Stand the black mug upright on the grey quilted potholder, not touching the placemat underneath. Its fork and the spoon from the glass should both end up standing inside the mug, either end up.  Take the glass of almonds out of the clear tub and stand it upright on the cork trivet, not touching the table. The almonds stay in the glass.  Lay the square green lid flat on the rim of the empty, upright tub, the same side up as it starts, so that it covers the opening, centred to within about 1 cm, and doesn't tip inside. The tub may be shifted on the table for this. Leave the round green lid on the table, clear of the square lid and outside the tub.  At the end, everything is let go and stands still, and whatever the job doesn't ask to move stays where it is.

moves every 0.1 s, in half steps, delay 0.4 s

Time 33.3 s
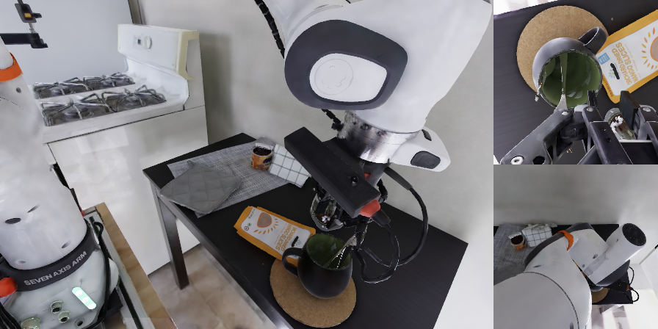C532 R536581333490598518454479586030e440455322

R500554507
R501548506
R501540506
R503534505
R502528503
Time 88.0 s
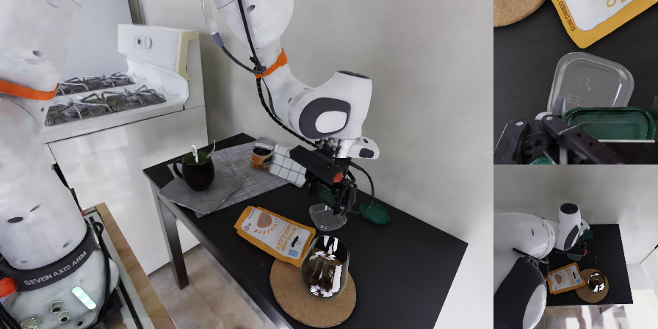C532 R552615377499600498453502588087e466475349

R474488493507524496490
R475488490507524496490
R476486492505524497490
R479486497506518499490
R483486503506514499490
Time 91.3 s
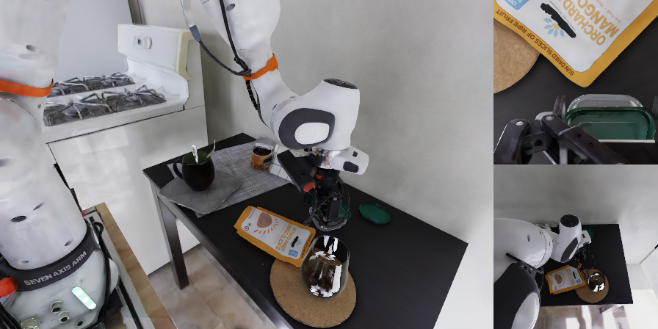C532 R546618371501600500476500597087e463472349

R505508504
R505504504
R505504504
R505504504
R504504502
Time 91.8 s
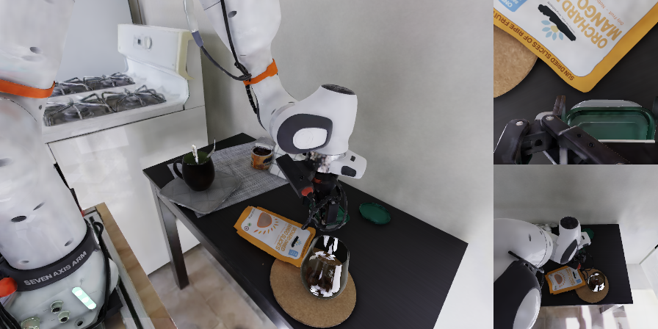C532 R545620371501600499477501597087e464473349

R506504501
R506502501
R503502501
hold
hold
hold
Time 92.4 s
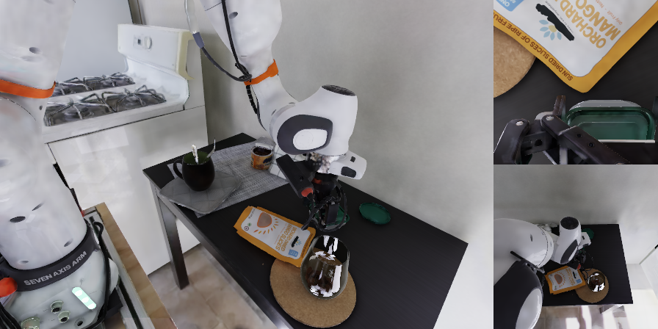C532 R545620371500600500477500597087e464474349

hold
hold
R500498500498500501514
hold
hold
hold
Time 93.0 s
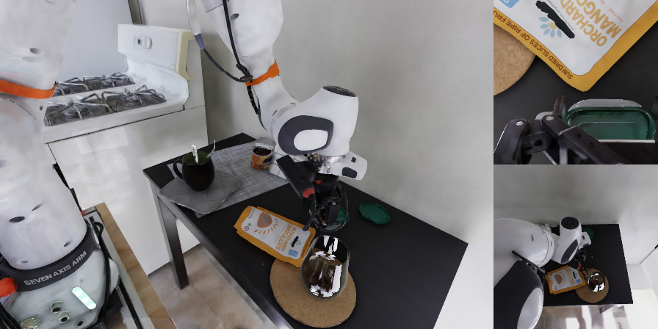C532 R546621372500600500476500597087e465474349

hold
hold
hold
hold
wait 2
R491500496
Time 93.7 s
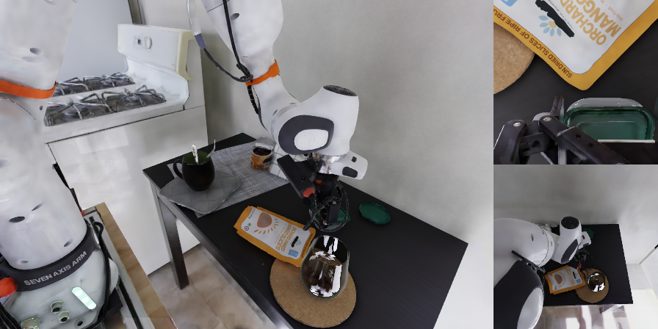C532 R546621372500600500476500597089e465474349

R481500493
R470488490
R458474486
R458428486
R462384488
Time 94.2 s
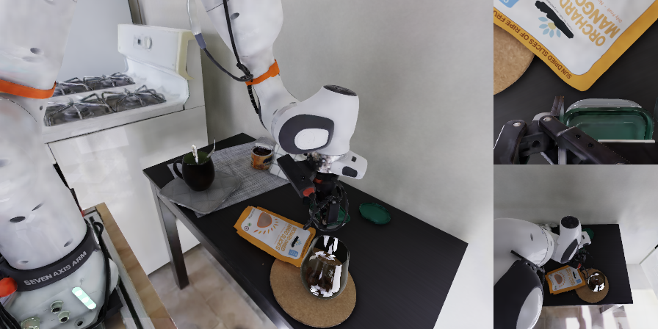C532 R545621372500600500476500597089e464473349

R475348494
R485332498
R486358497
R486390497
R485438495
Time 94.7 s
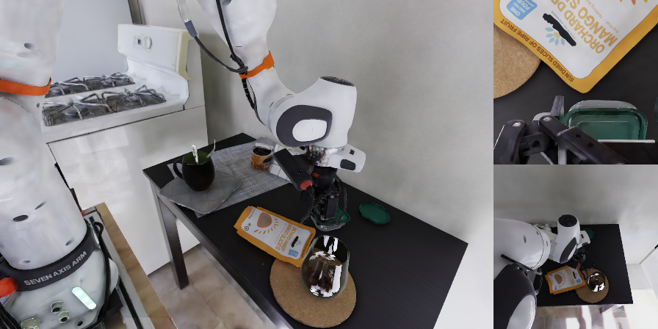C532 R543611371500600498475502597089e459469347

R485472495
R486492497
R488498496
R489498497
R492496498
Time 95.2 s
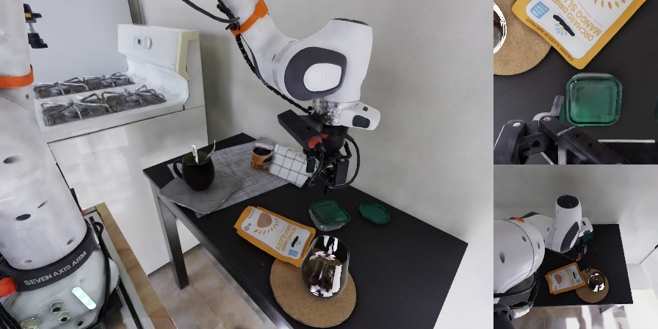C532 R544591371500600500475500597089e450461339

R494494499
R497494499
R497494499
R500498500
hold
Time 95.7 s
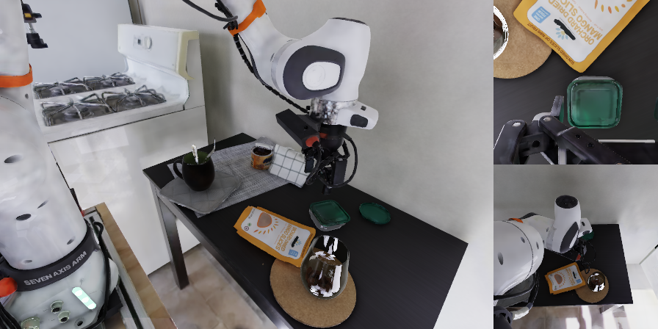C532 R542591371499600499476501597089e449460339

hold
R503502501
R503502501
R503502501
R503502501
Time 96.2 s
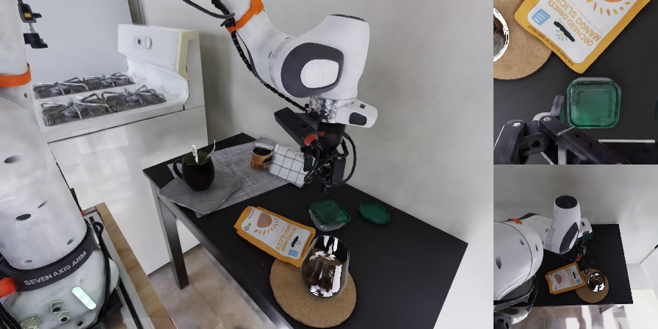C532 R542590371500600500476500597089e448460338

R503502501
R503502501
hold
hold
hold
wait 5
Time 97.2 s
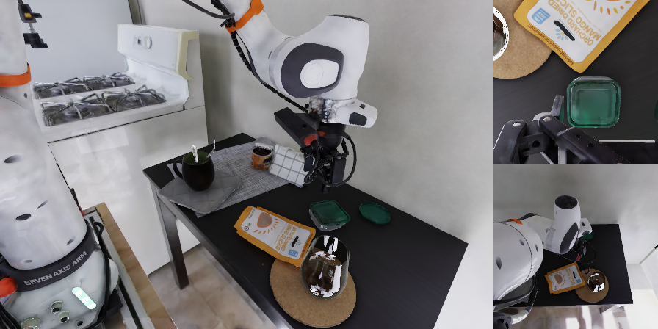C532 R542590371500600500476500597089e448460338

hold
hold
hold
hold
hold
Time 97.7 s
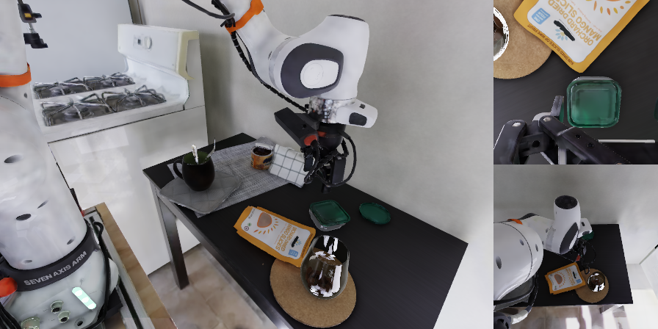C532 R542590371500600500476500597089e448460338

done
